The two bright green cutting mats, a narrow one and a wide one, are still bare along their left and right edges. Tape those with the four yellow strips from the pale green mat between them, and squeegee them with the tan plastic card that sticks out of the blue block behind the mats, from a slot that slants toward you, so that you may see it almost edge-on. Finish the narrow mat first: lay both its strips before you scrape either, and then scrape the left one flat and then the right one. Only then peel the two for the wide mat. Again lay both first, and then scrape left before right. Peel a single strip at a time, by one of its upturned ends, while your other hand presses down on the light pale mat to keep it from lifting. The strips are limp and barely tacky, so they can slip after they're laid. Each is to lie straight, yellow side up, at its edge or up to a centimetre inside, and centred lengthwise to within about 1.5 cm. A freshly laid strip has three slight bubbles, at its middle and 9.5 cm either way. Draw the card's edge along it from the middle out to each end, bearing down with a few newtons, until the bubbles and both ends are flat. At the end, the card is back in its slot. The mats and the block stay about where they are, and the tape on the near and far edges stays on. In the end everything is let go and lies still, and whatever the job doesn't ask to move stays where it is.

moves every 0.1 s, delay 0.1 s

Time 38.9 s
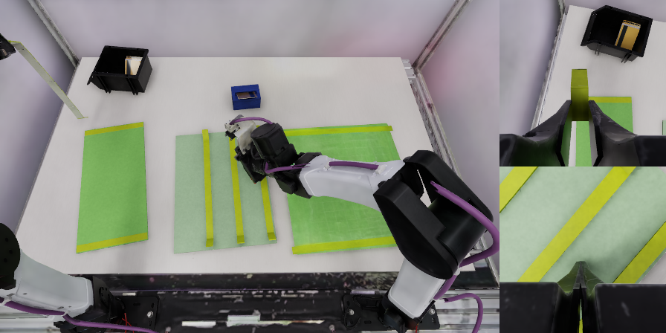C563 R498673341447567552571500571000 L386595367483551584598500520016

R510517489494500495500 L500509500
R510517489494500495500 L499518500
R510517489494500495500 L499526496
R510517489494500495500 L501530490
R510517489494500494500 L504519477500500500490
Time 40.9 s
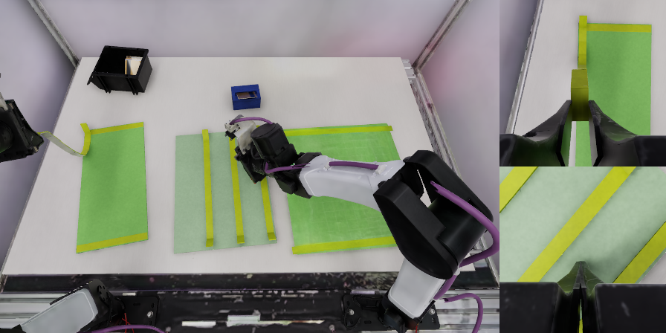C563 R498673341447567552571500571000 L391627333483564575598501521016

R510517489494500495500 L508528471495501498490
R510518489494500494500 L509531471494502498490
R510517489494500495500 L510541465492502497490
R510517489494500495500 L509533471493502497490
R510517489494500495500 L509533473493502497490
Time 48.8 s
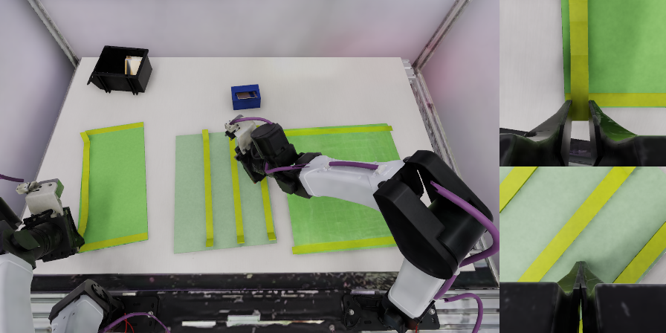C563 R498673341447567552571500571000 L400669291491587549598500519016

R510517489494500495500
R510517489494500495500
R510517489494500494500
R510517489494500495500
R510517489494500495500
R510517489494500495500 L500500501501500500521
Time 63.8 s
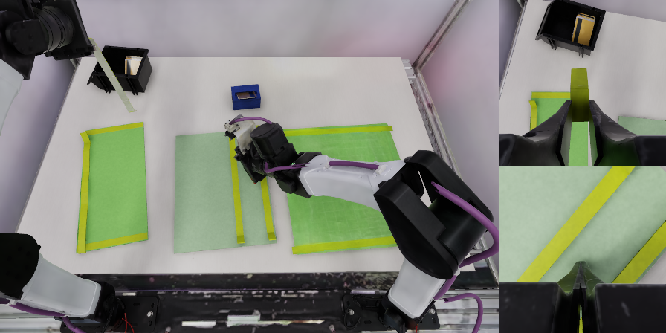C563 R499673340449569551571500571000 L420599371483554583598502519016

R510455493497500497500 L499509501504500500490
R506454498 L499504501505500500490
R512447500502504502514 L500501495504500499490
R520444501503507503508 L502500491504500499490
R525446501503509504507 L503503487503500499490
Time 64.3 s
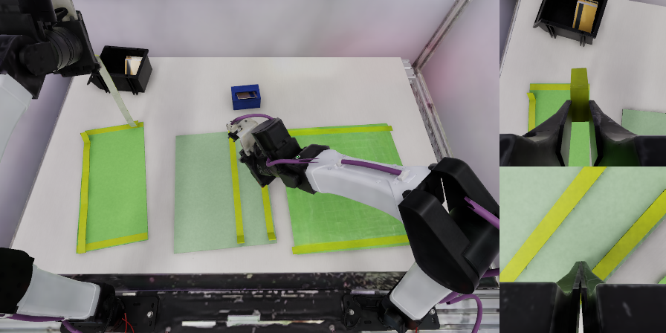C563 R504669333455578544571501570005 L420606368483555581598502519016

R531449499503511503500 L505506483502500499490
R538457497502513502505 L505507482501500499490
R544464492500513501505 L507511480
R547467490499513500510 L510515477499500499490
R547466490500513500507 L510518476499500499490
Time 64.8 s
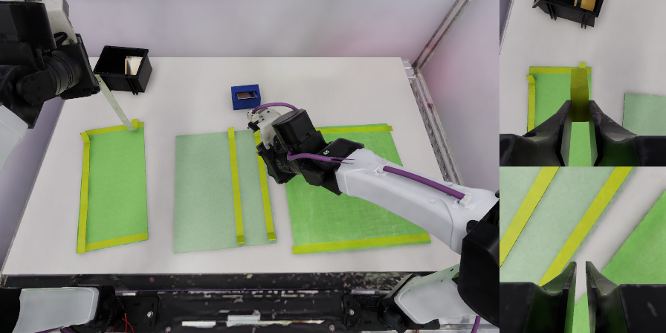C563 R516658330462579547579502561011 L421611357484558580598501519016

R545466490500513500505 L509519475498500499490
R545467488500513500507 L507524474497499499490
R545469488499513500506 L507526474497499500490
R546471487499513500500 L507529474497499500490
R534476491500510500500 L505521484
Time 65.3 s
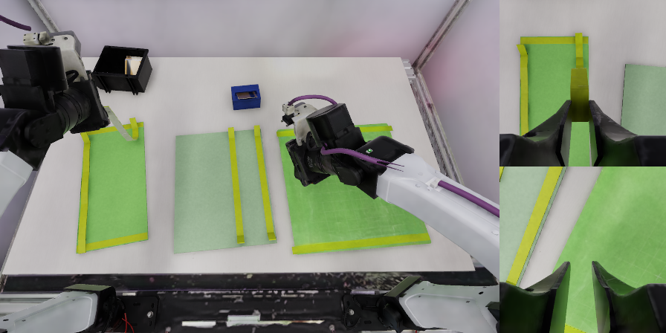C563 R533650325471582549587502549023 L425620344486563577598501518016

R534477490500509500506 L504520485498498500490
R535476489500509500506 L505521485498498500490
R542473487500511500505 L506529478497498500490
R532474491502509500500 L505523484498498500490
R531473490502508500507 L504523485498498500490
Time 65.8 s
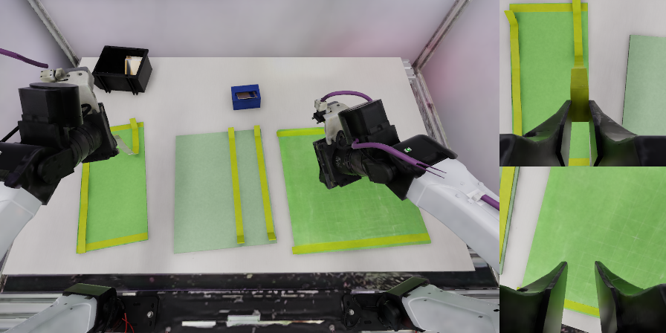C563 R547646320480586548593502536029 L427630333487567573598501517016

R532473490501508500506 L504524485497498500490
R540470489501510500500 L505533479495498500490
R531469494503508500500 L504525484496498500490
R515470499506502501500 L503526485495498500490
R502475503507498502500 L503529485494498500490
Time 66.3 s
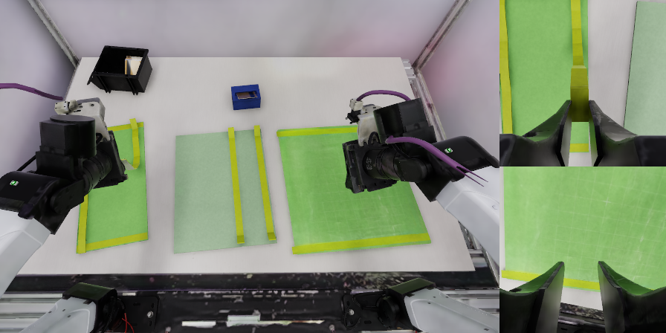C563 R560643315489589544597501523035 L429640324487570570598500518016

R499478505507497502500 L504539480492499500490
R498478507507498502500 L503530486494499500490
R498478508508498502500 L503529488494499500490
R498479508508498502500 L503530490494498499490
R499485505506499502500 L504537487493499499490
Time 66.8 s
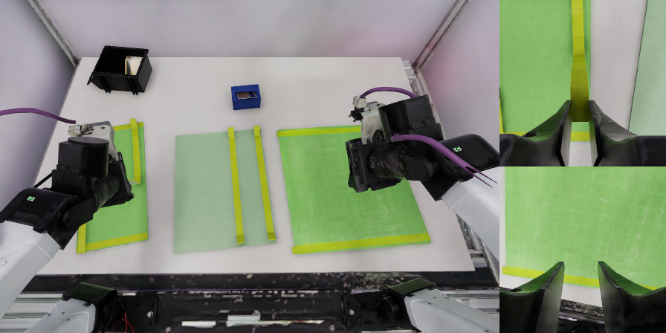C563 R560640315488588546597500524035 L430651317488576564598501518016

R499493503503499501500 L505539484491499499490
R499499503 L506535485491500499490
R500502502 L507529488491500498490
R500502502 L506521493494500499490
R500502502 L505518492494500499490
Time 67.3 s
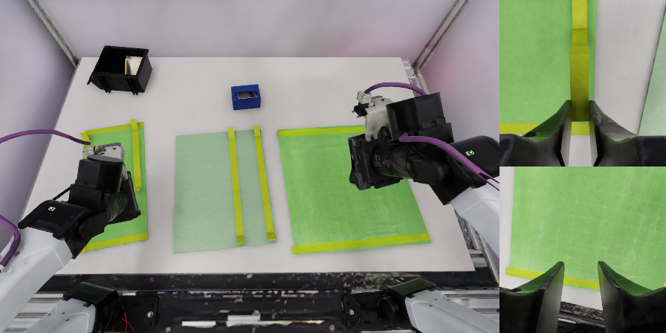C563 R559637315486586549597500526035 L431663310488582556598501519016

R500502502 L505516491495500499490
R500501502 L505515490494500499490
L505514490495501499490
L505511491495501499490
L504510489495501500490
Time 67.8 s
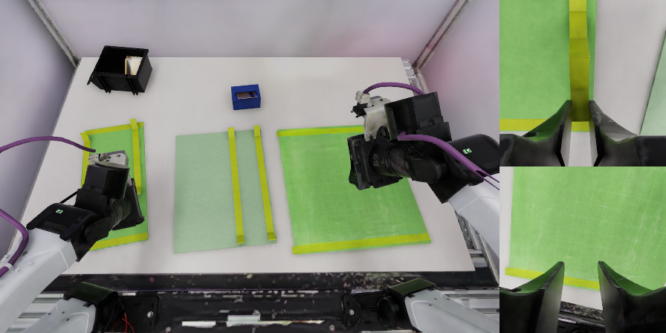C563 R559637316487586549597501526035 L432667307489585552598501520016

L504508489496501500490
L504507487496501500490
L502508487495500501490
L500508489495500501490
L499508491494500502490
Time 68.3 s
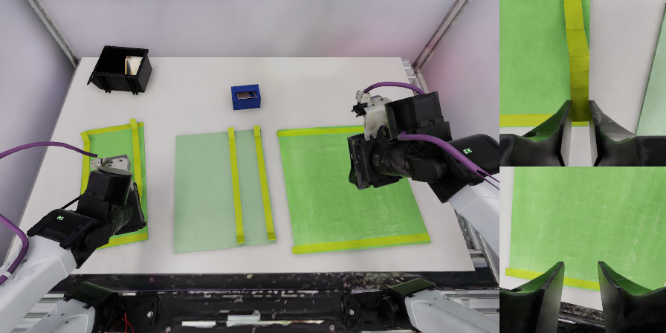C563 R559637316487586549597501526035 L434667305491585553598499519016

L498508492495500502490
L498507493495500502490
L498507494495500502490
L498506494496500502490
L499505495496500502490
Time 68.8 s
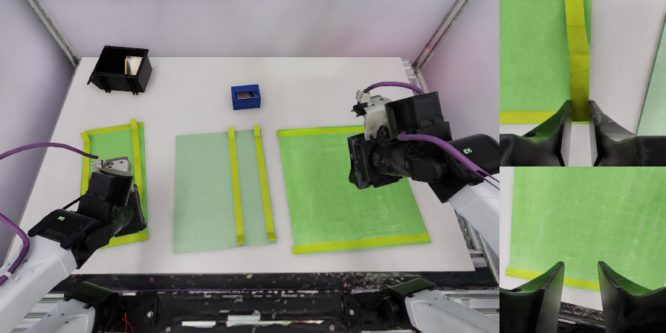C563 R559637316486586549597501526035 L434668304491585551598499519016

L499503497
L499502499
hold
L499499502
L499499502
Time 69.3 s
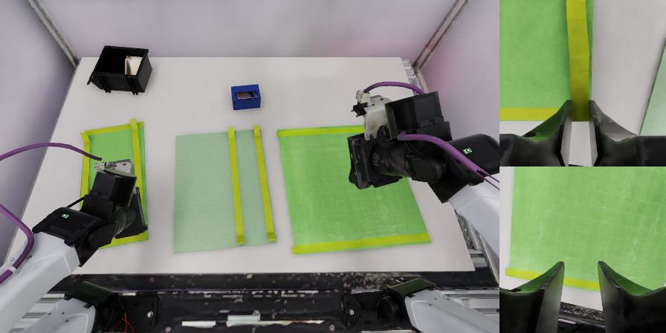C563 R559637316486586549597501526035 L434670302490587548598501519016

L499499502
L499499501
L500498502
L500499501
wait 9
L500499500501505499490
L499499498501510499490
L500499496501510499490
L501501493500509499490
L504504491499505499490
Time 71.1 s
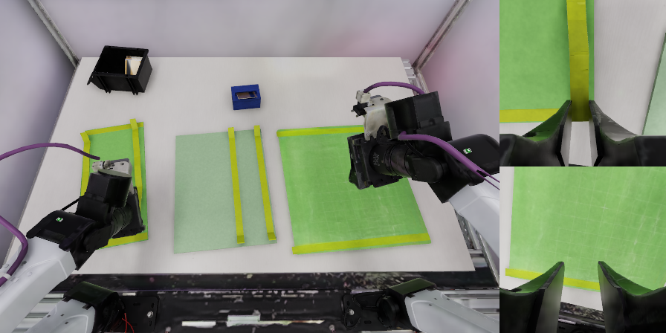C563 R559637316486586549597501526035 L433668303491586550599501515016

L505505489498502499490
L506505490497497499490
L506505492497493499490
L502505494497493500490
L500504495497495501490
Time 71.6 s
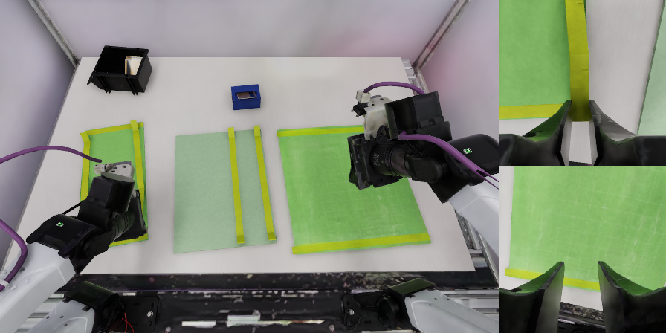C563 R559637316487586549597500526035 L435668301492586551599500515016

L499502497498497501490
L499501497
L499501498
L499501498
L500501498
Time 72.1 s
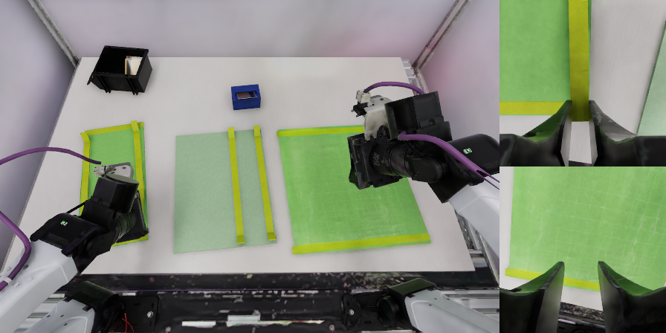C563 R559637316487586549597500526035 L434669300490586549598501519016

hold
hold
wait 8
L498499500501505499490
L497499499501509499490
L497499497501509499490
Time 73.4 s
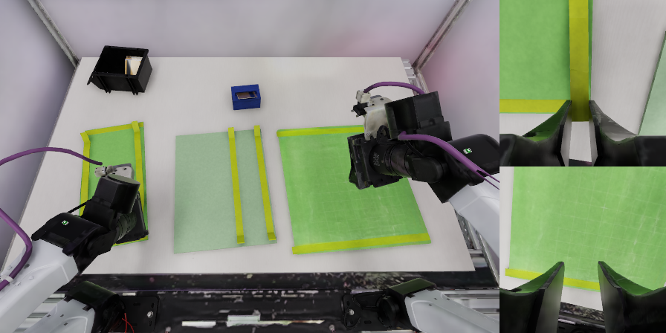C563 R559637316487586549597500526035 L434670300489587548598502519016

L499501494500508499490
L502504491499505500490
L503507489497502500490
L503508490497497500490
L503507492497493500490
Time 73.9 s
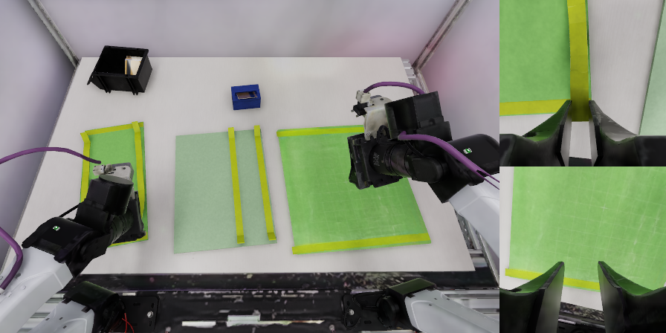C563 R559637316487586549597500526035 L434668300493586551599501513016

L500507494498492500490
L498506495498494500490
L497504497499496500490
L497503497
L497503497
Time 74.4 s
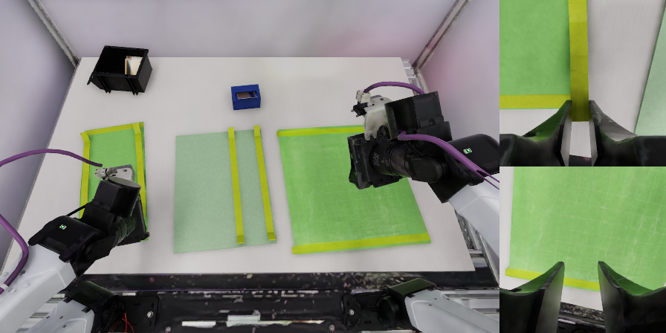C563 R559637316487586549597500526035 L435669299490587549598501518016

L497503497
L498503497
L498503498
L499503498
L498503498
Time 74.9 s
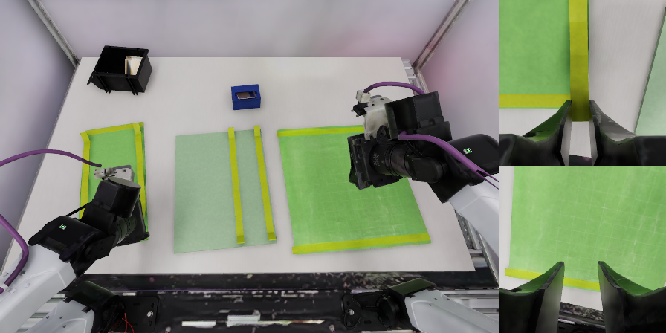C563 R559637316487586549597500526035 L435669298490587549598501519016

L499503498
L499502498
hold
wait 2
L500500500501500500521
L500500500501500500521
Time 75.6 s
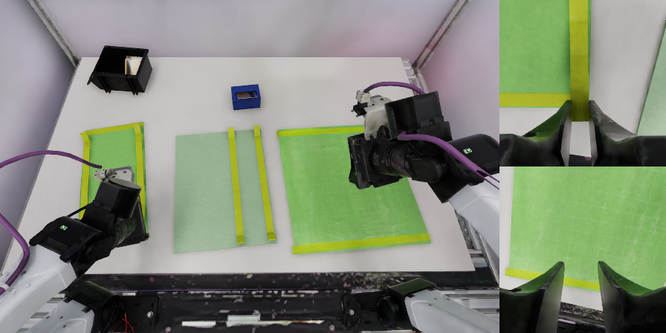C563 R559637316487586549597500526035 L435669298490587548598501519016

L500500500500500500518
hold
hold
hold
hold
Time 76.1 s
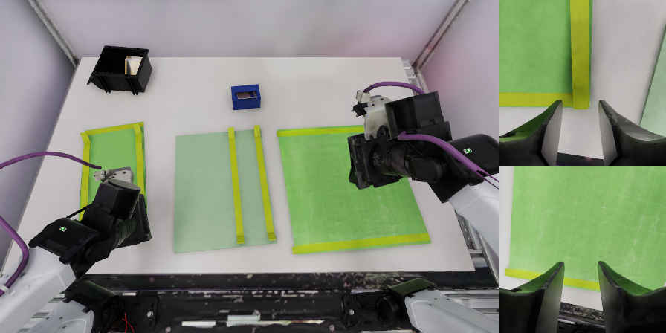C563 R559637316487586549597500526035 L435669298489587549598501519035

L501489501
L501478501
L503459504
L505445508502501500500
L514453516502507505500
L522470520501513510500
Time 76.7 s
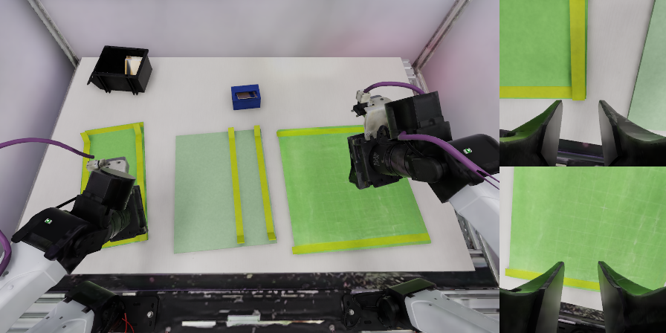C563 R559637316487586549597500526035 L436658300490586550598501519035

L518489515499512510500
L519495521500513512505
L521491528503514512505
L521484531507514509500
L528483537508516509500
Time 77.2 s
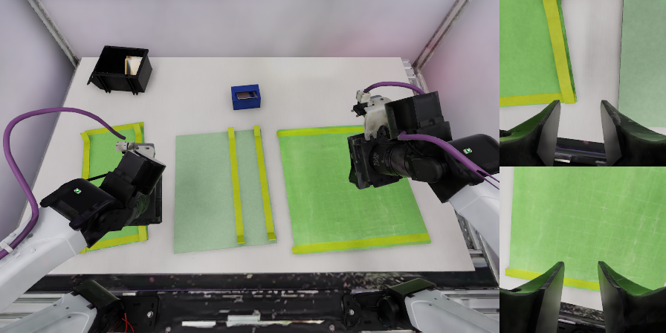C563 R559637316487586549597500526035 L443656305486587548599515502040

L528484538508517510500
L526485535507515509500
L529485537507517510505
L529485538507518511505
L526485534507516509500
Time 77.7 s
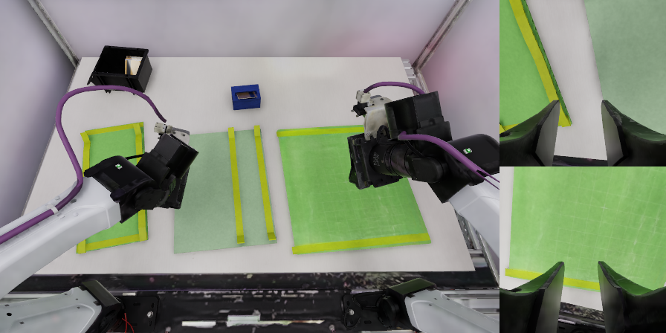C563 R559637316487586549597500526035 L451654314485584552596525487041

L530485537507517510500
L530485537507518511500
L527484534507516509500
L530485536507517510505
L530484536506518511505
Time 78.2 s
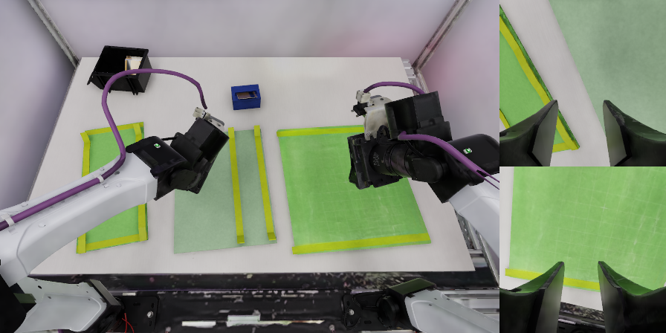C563 R559637316487586549597500526035 L462652326485580558586539468045

L528484533506516509500
L531486535506517510500
L530486535506518511500
L527485532506516510500
L531485534506518510505
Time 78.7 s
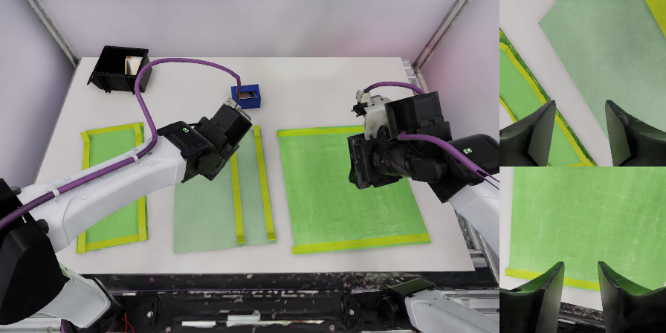C563 R559637316487586549597500526035 L471651337486577562573550454049

L532485534506519511505
L529485532505516509500
L532485534506517510500
L532485534505519512500
L529485530505517510500
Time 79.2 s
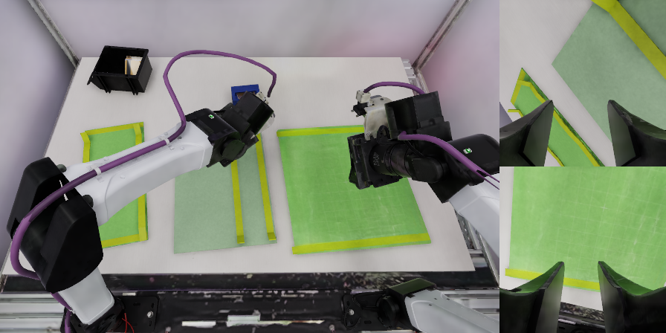C563 R559637316487586549597500526035 L480649348489574566557559443053

L531486532505518511506
L532486533505519512506
L529486530505516510500
L531486531505517511500
L532486531505519512500
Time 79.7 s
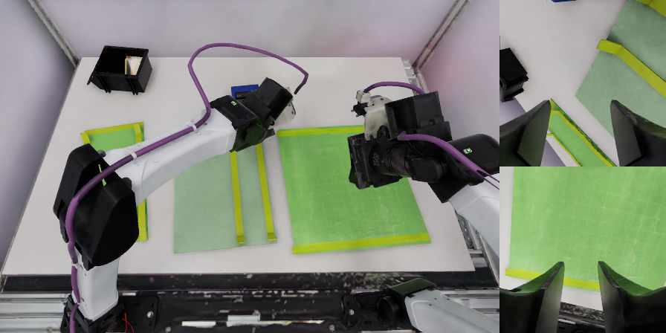C563 R559637316487586549597500526035 L490647359492571570537567436059

L529485527505517510500
L529489529504518512505
L528491528503518512505
L527491527503517511500
L519499523502513508500
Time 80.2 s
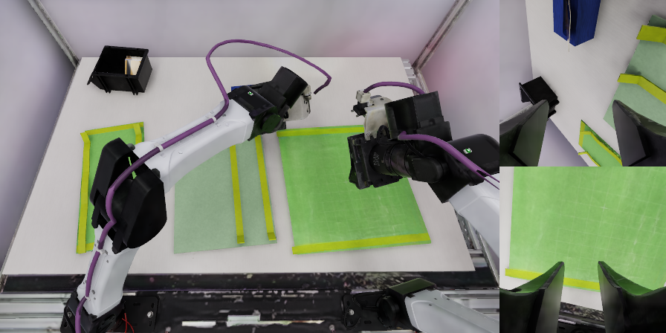C563 R559637316487586549597500526035 L499645369496568573518572434063

L510505518501509505500
L507506518500506502500
L508505518501504500500
L507502519502503498500
L505500516502503498500
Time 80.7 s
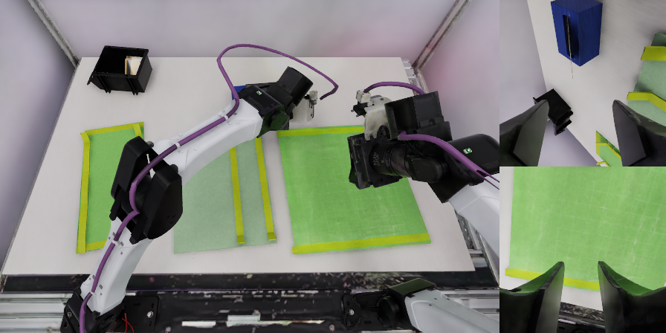C563 R559637316487586549597500526035 L503649375497568573505573432063

L505499515502503497500
L507498516502503496500
L508498516502503496500
L508498516502502496500
L507496513502502496500
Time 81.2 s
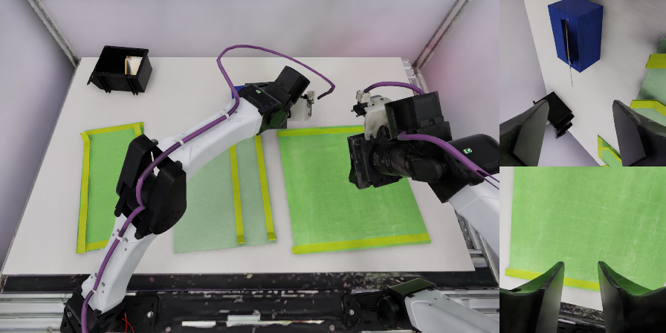C563 R559637316487586549597500526035 L502652378496568573504573432063

L507494510502502496500
L506493507502503496500
L506493507502503496500
L506493507502502496500
L505493507502502497500
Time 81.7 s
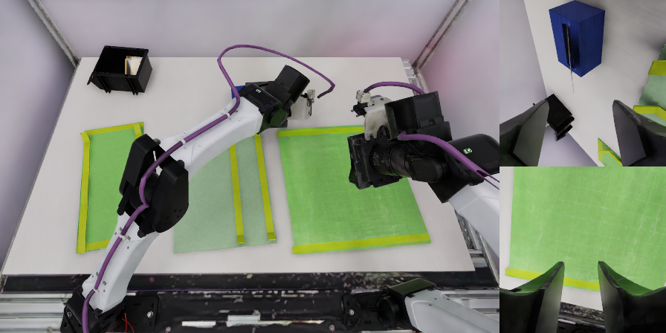C563 R559637316487586549597500526035 L503653379497568573504573432063

L504493506502502497500
L504493506502501497500
L503495504
L502495502
L502498500
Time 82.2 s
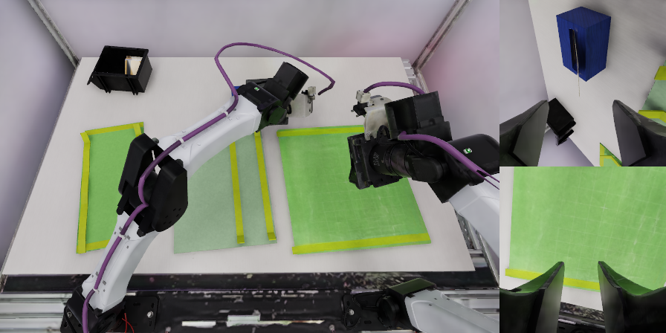C563 R559637316487586549597500526035 L504651380500567574505574433063

L500499499
hold
L500508506
L500515512500500499500
L499517513
L497522514
L497521514
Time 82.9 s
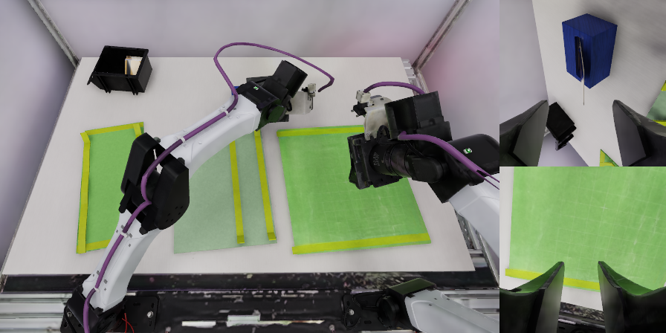C563 R559637316487586549597500526035 L504652383501566575507575434063

L499517513500501500500
L501512510
L500509508
L500509508
L500510509
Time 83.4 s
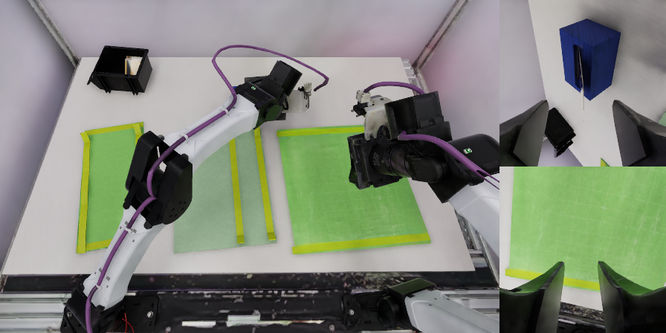C563 R559637316487586549597500526035 L504656388502566575507575434063

L498512510
L497512509
L497511506
L497510502497500501500
L497509499497500502500
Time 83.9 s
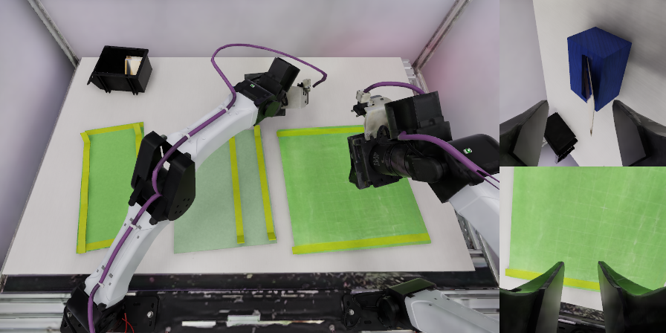C563 R559637316487586549597500526035 L504657392503565576508576435063

L498509497497500502500
L497511497497500502500
L497512496496500503500
L497511496496500503500
L497510497497500502500
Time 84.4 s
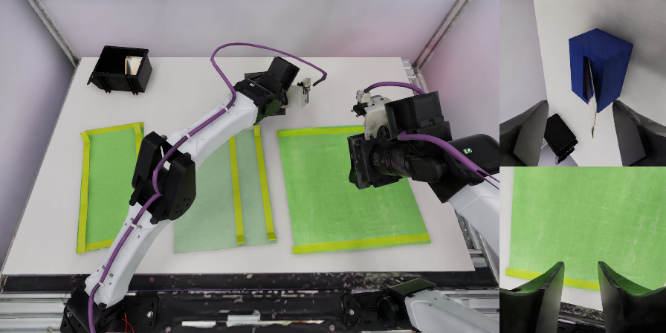C563 R559637316487586549597500526035 L504657392503565576508575435063

L498505498
hold
hold
hold
L499499500500500500460
L499499500500500500460
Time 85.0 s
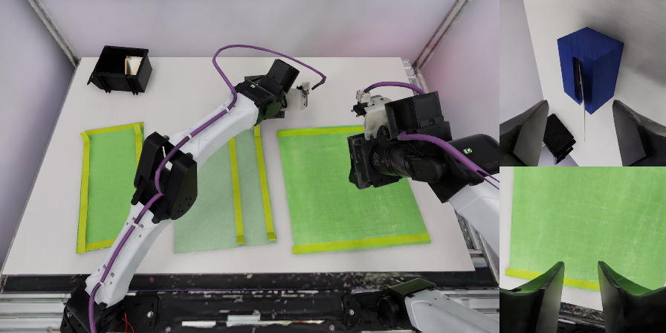C563 R559637316487586549597500526035 L503660391502567574507574433058

L499499499500500500460
L500499499500500500474
L500498499500500500479
L501495501501500499494
L501497499
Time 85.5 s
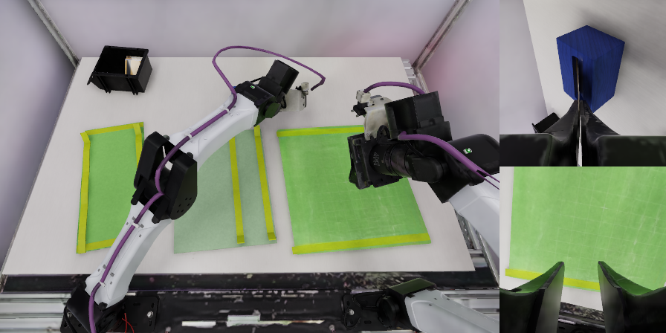C563 R559637316487586549597500526035 L503660392501567575506574433001

L501497499
L501497499
L500492498
L500488497
L500483495
L500478493
L501471489
L502465486
L500458482
L499451478
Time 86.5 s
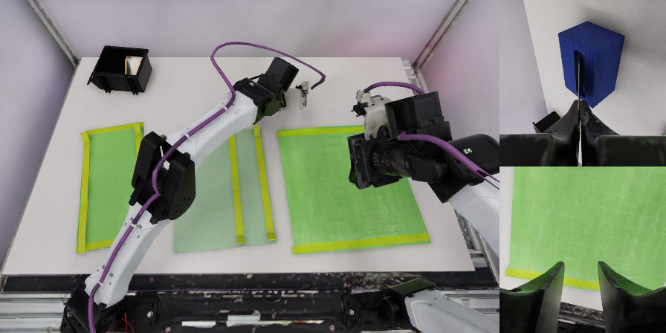C563 R559637316487586549597500526035 L502658390502568573506573432000

L485456476500496499500
L473464476498494498500
L465477477496493498500
L460487480495492497500
L456493483495492496500
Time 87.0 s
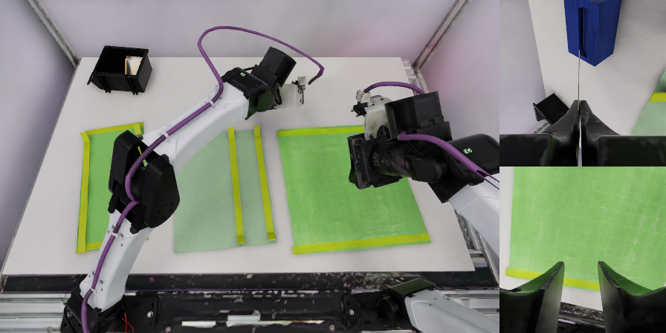C563 R559637316487586549597500526035 L496647381500572569508569428000

L453495484494492496500
L467491489497494496500
L471488490498494495500
L470490487497495495500
L462494483495494496500
